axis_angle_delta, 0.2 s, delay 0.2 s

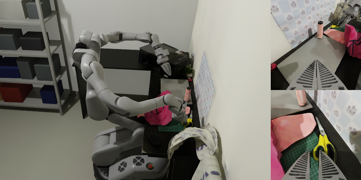R 372 -168 22, 29 47 -84, 86 -52 1, 27. L 336 318 134, 39 -58 -71, -83 -56 0, 0. Base. Camera 6 -1528 1236, 2 83 -56, 100 -2 0

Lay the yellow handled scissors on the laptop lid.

right position: 0.2 -0.2 0.0; rotation: -0.49 0.80 -0.35 0.1; gripper: 0.0
left position: 0.0 0.0 0.0
base: 0.0 0.0 0.0
